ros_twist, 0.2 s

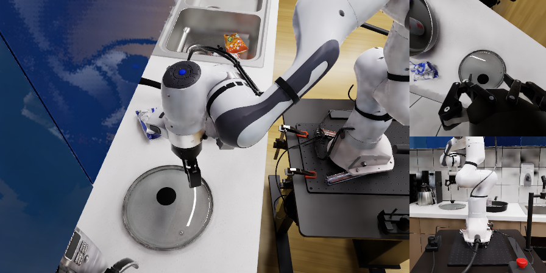R 547 220 174, 0 0 -100, -34 94 0, 87. Camera 488 640 898, 2 -60 -80, -100 -4 0

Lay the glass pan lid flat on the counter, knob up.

twist: {linear: {x: -0.003, y: -0.001, z: -0.003}, angular: {x: 0.00, y: 0.00, z: 0.00}}
gripper: {position: 0.087}
